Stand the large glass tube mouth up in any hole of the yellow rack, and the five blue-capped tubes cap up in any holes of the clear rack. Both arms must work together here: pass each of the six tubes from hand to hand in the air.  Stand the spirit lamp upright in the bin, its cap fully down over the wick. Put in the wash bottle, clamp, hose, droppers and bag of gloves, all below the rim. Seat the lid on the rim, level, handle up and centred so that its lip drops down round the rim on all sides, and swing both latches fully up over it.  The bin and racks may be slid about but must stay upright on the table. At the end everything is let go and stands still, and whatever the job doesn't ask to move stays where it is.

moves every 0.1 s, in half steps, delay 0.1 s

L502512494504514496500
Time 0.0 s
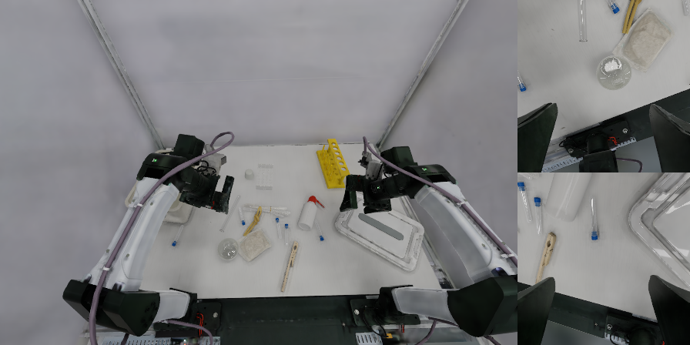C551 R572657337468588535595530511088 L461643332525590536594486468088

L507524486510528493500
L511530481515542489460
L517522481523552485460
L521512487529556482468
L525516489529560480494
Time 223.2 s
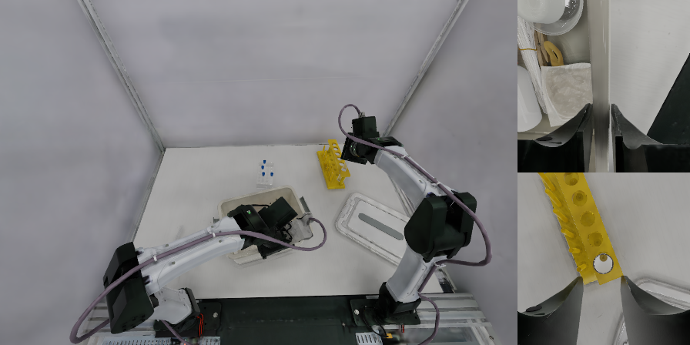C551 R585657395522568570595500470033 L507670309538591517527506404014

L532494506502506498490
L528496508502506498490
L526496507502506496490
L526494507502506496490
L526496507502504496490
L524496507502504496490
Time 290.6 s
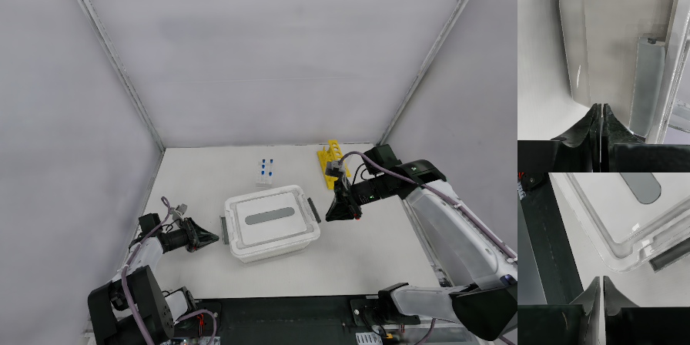C551 R545642323420559499527538588000 L458678323575538554540409510000

R538518528462514532500
R529522528462516530500
R522522531464518528500
R514528531465520524500
R510530535465522522500
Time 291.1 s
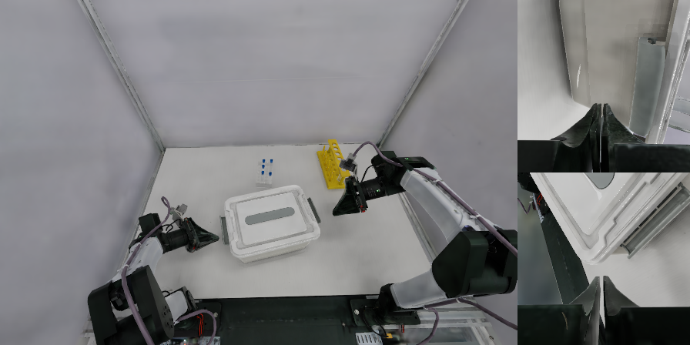C551 R554652332412547499533563570000 L458678323575538554540409510000

R504534538463524520500
R500536544463528518500
R494540544461530516500
R492540544461532514500
R492516536475524513500
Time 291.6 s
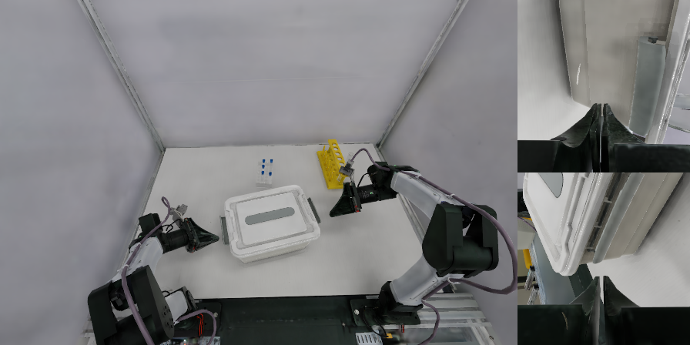C551 R555666338409541501537581545000 L458678322575538554539409510000

R490514535477522511500
R488508533479520511500
R486514529477520511500
R489506521483514509500
R489500521488512507500
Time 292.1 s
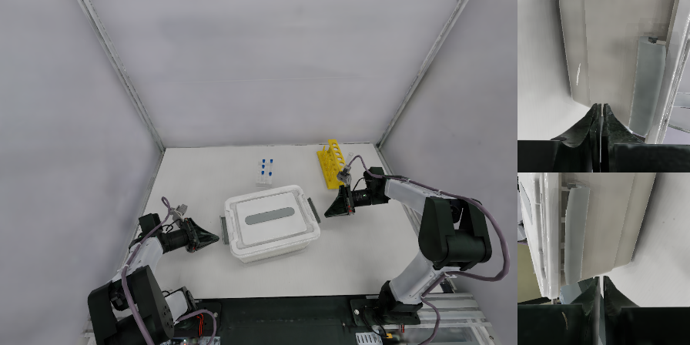C551 R554674342409540507540588525000 L458678322575538554539409511000

R489494521490512507500
R489496517490510505500
R489498513490510505500
R489498513492508506500
R487498513492506504500
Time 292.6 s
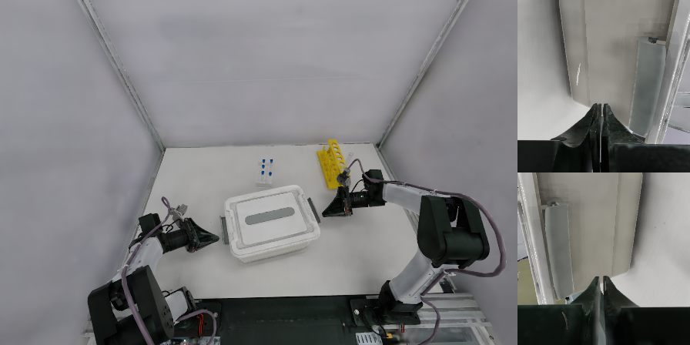C551 R554677345409539511541590514000 L458678322575538554539409511000

R487500513492506504500
R487496511494504502500
R492494508
R494488508
R496488506
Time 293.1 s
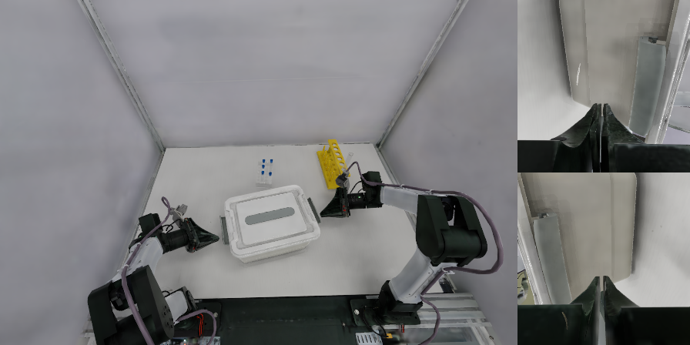C551 R553679346409539513540591508000 L458678322575538554539409511000

R496488504
R496488504
R496488504
R496490504
R498490506
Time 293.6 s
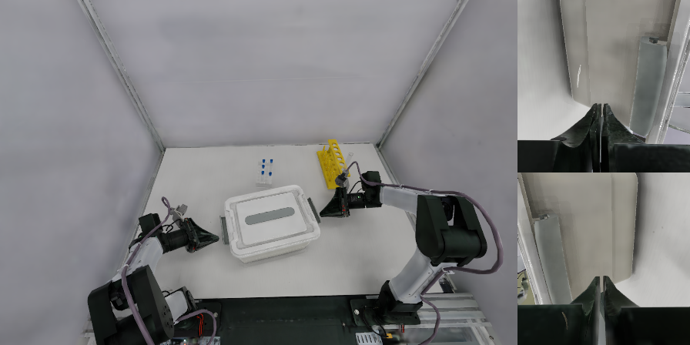C551 R552679346409539513540591508000 L458678322575539554540409511000

R500490504
R502492504
R502496500
hold
hold
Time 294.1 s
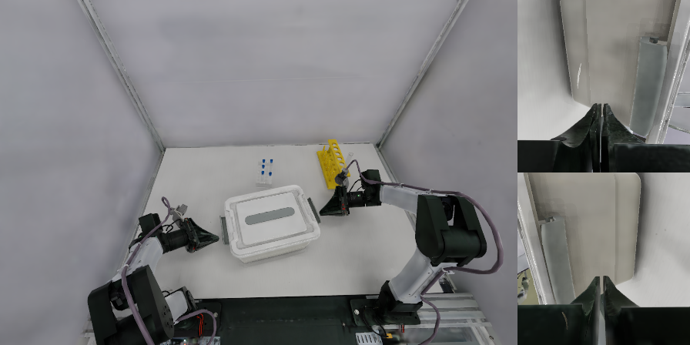C551 R552678346409538513540591508000 L458678322575539554540409511000

hold
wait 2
R482502497 L518502507
R462504494 L537506512
R452504491 L545504517
R451504489 L541492524508498502500
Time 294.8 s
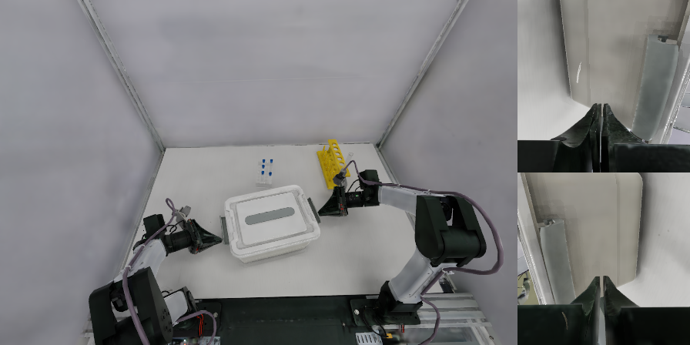C551 R549679346409539511540591507000 L462680321576540552539409513000

R470494500506502500500 L518480533510494503500
R486488505508504500500 L506476528510494503500
R500482508506504500500 L493472522508494502500
R508480506506504500500 L487468515508496502500
R512476505 L483462513510498503500
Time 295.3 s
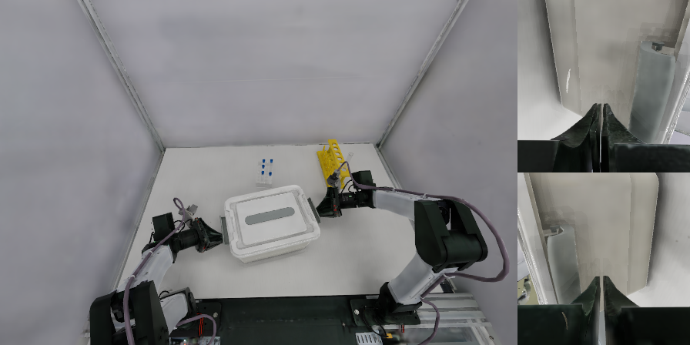C551 R544678345409539511540591507000 L466679323576540552539409514000

R516472505 L481456513508498502500
R516466507 L481450513512500503500
R516464507 L483448509512502503500
R512464503506500500500 L490448507512504503500
R508462498506498502500 L494446506512504503500
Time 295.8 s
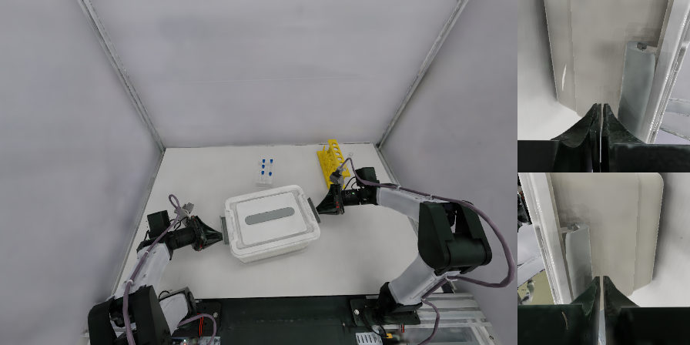C551 R546674346409540512540591506000 L464676323574541553539409516000

R500460496506498502500 L502444506514506501500
R494458496506496502500 L506444506514506501500
R490462493506496502500 L510446509514506501500
R486468493506498502500 L513452511512504501500
R482476491504498504500 L517458511510504499500
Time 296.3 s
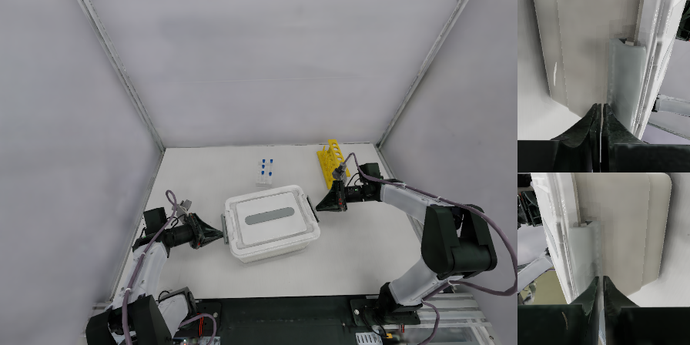C551 R547669346409540513541591507000 L464671323574541554540410515000

R476482491 L519462513510504499500
R478490491 L515464517510502499500
R484496493 L509468517512502501500
R488502493 L505468516512502501500
R492506494 L503468514514502499500
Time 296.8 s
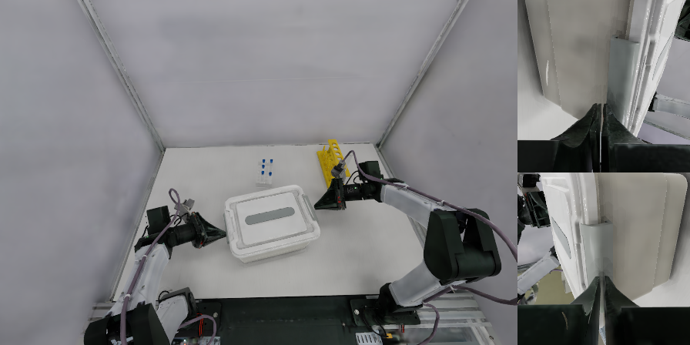C551 R544665346409539513540591507000 L466670323574542552540410517000

R496506496 L503468514514502499500
R496506496 L503468514516504499500
R496504496 L503468514514504499500
R496500498 L503472512512504499500
R496500496 L504476508510504499500
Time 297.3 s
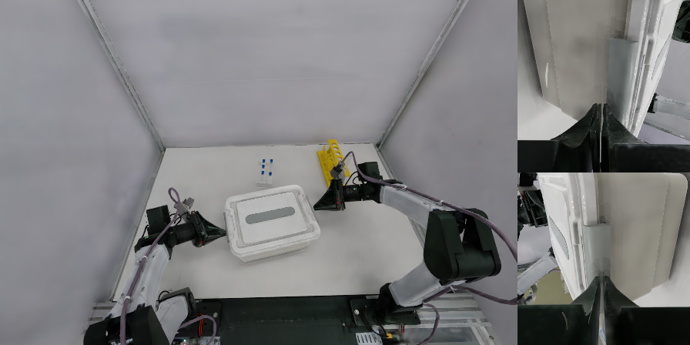C551 R544666345409539514540591508000 L466669324573541554540410515000

R496498496 L504480504508504498500
R496496494 L504488500
R496496494 L506492496
R496496496 L506494496
R496496496 L504496496
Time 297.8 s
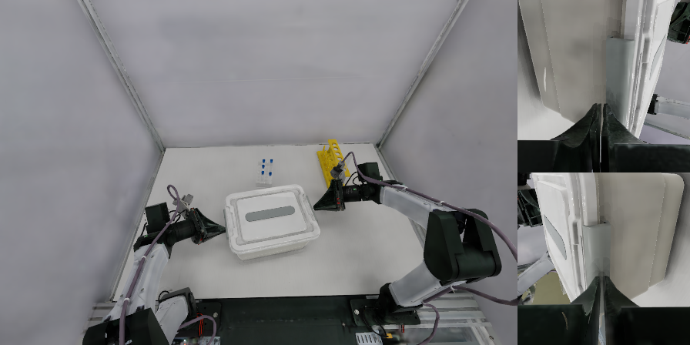C551 R544667346409539514540591509000 L466667325573540555541410511000

R496496496 L504496496
R496496496 L504496496
R496496496 L504496496
R498496496 L504498496
R498496496 L502498498
R498496496
R498496498
R500496498
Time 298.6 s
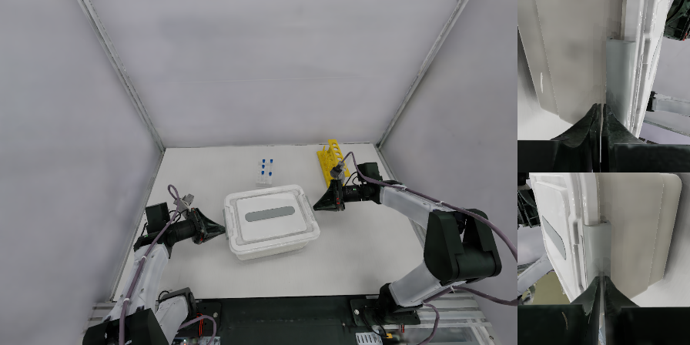C551 R544667345409539514540591509000 L466666325575538554540409510000

R500496498
hold
hold
hold
hold
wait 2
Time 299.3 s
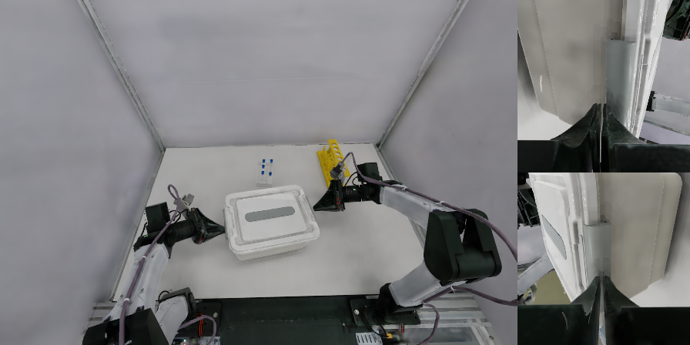C551 R544667345409539513540591508000 L466666325575538554540409510000

hold
hold
R498498502 L500502500
R496498502 L502502500
R496498502
R496498502
R496498502
R496498502
R496498502
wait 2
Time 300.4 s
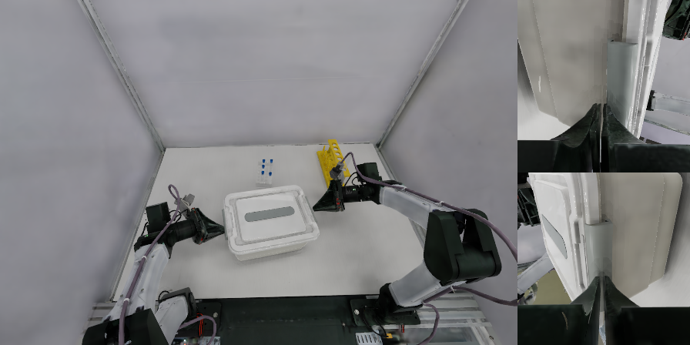C551 R543666345409539513540591508000 L467666325575538554540409510000

hold
hold
L500504502
L500504502
L498504502
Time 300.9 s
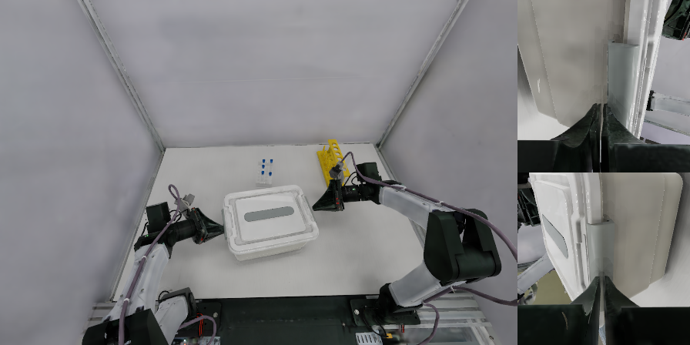C551 R543666345408538513539592508000 L467666325575538554539409510000

L498504500
L498504500
L498504500
L500504500
R498504498 L502504500
R498504498 L502504500
L502504498
R500504498 L504504496
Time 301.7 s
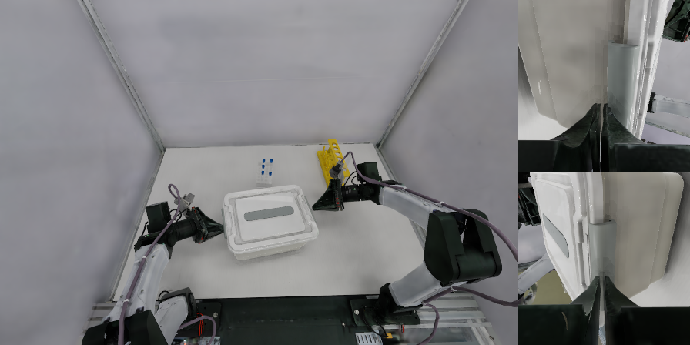C551 R543665345408538513539592509000 L467666326574539555540409510000

R502508500 L502504496
R502510500 L504504496
R502510500 L504504496
R502510500 L502504496
R502508500 L502504498
